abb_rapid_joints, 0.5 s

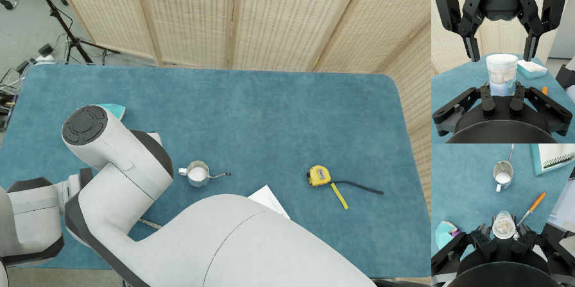R joints 20 20 28 -112 -12 130 81, 427 185 168, 0 -1 -100, -95 -31 0, 85. L joints 1 22 21 -145 -87 97 121, 426 182 100, 31 -92 -26, -95 -32 0, 51. Camera 273 -3 856, 35 0 -94, 6 -100 3
T_ROB_R: MoveAbsJ [19.6,20.3,27.8,-112.4,-12.2,129.7,80.7], vmax, fine, tool0;
T_ROB_R: g_MoveTo 84.8;
T_ROB_L: MoveAbsJ [1.1,22.3,20.9,-145.2,-86.5,96.6,121.5], vmax, fine, tool0;
T_ROB_L: g_MoveTo 51.2;

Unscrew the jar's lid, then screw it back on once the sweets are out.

T_ROB_R: MoveAbsJ [19.5,20.1,27.9,-112.2,-12.1,129.4,80.7], vmax, fine, tool0;
T_ROB_R: g_MoveTo 40.7;
T_ROB_L: g_MoveTo 11.3;
